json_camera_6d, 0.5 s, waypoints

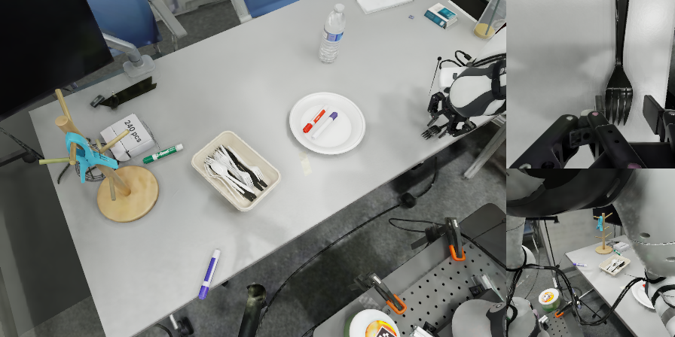R 541 -117 952, -1 45 89, 49 78 -39, 45. Camera 827, 0 -45 -89
{"arm": {"position": [0.541, -0.117, 0.952], "rotation": [0.869, -0.439, 0.227, 0.494, 0.777, -0.390], "gripper": 0.045}}

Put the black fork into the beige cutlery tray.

{"arm": {"position": [0.542, -0.116, 0.965], "rotation": [0.870, -0.440, 0.223, 0.493, 0.776, -0.393], "gripper": 0.041}}
